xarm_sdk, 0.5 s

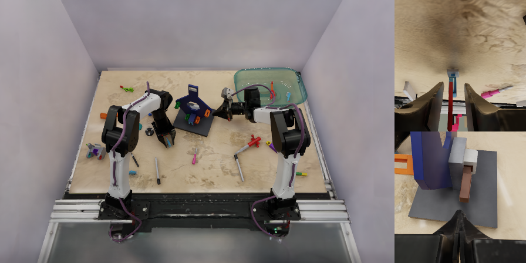R 432 -72 72, 17 95 -26, 98 -18 -3, 0. L 297 142 26, -25 -11 -96, 41 -91 0, 30. Camera -155 12 954, 48 0 -87, 0 -100 0
right.set_servo_cartesian([431.5, -71.9, 72.2, -173.6, -75.0, 73.3])
right.set_gripper_position(0)
left.set_servo_cartesian([297.4, 141.8, 26.2, 180.0, 16.1, 24.4])
left.set_gripper_position(293)

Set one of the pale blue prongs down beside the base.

right.set_servo_cartesian([431.4, -71.8, 72.3, -173.4, -75.0, 73.2])
left.set_servo_cartesian([297.2, 141.6, 25.8, 180.0, 16.1, 24.1])
left.set_gripper_position(0)
